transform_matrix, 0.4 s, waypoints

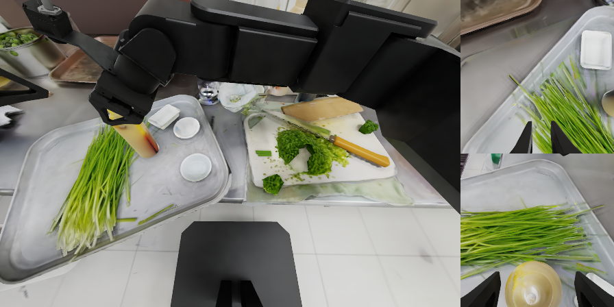R 429 241 147, -3 76 -65, 100 4 -1, 61. L 456 395 162, 60 -27 -75, -43 -90 -1, 15. Base. Camera 218 27 340, 50 0 -86, 0 -100 0
right matrix: -0.018 0.999 -0.030 0.429 0.645 0.035 0.763 0.241 0.764 -0.006 -0.645 0.147; gripper: 0.061
left matrix: 0.677 -0.427 0.600 0.456 -0.328 -0.904 -0.273 0.395 0.659 -0.012 -0.752 0.162; gripper: 0.015
base: 0.000 0.000 0.000

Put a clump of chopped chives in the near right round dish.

right matrix: -0.010 0.999 -0.047 0.425 0.659 0.042 0.751 0.227 0.752 -0.023 -0.659 0.150; gripper: 0.062
left matrix: 0.677 -0.427 0.599 0.456 -0.329 -0.904 -0.273 0.395 0.659 -0.012 -0.752 0.162; gripper: 0.016
base: 0.000 0.000 0.001
